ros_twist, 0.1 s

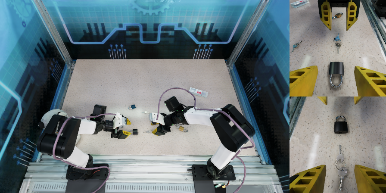R 217 -20 48, -8 71 -69, 100 8 -3, 39. L 210 112 59, 7 -90 -43, -100 -9 2, 52. Camera -166 19 938, 55 1 -83, 1 -100 -1

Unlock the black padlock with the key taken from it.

right_twist: {linear: {x: 0.000, y: 0.000, z: 0.000}, angular: {x: 0.00, y: 0.00, z: 0.00}}
right_gripper: {position: 0.039}
left_twist: {linear: {x: 0.000, y: 0.000, z: 0.000}, angular: {x: 0.00, y: 0.00, z: 0.00}}
left_gripper: {position: 0.052}
